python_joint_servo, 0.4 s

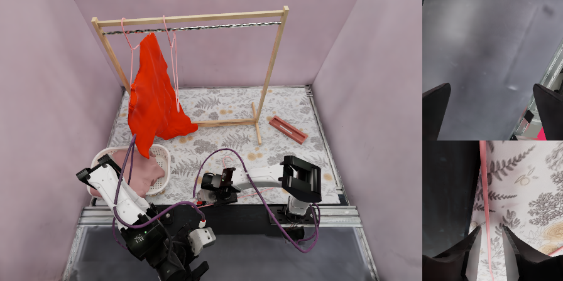R joints 76 100 58 -44 -3 -27, 74 -43 18, -2 7 -100, 97 23 0, 25. L joints -138 68 64 -59 -23 -75, -179 97 189, -3 -58 -82, -84 -43 34, 93. Camera -190 25 961, 51 2 -86, 0 -100 -2
right.servo_j([1.332, 1.746, 1.009, -0.770, -0.044, -0.472])
right.gripper.move(0.025)
left.servo_j([-2.414, 1.181, 1.121, -1.037, -0.409, -1.302])
left.gripper.move(0.093)

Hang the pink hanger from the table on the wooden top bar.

right.servo_j([1.333, 1.756, 0.976, -0.746, -0.043, -0.471])
right.gripper.move(0.024)
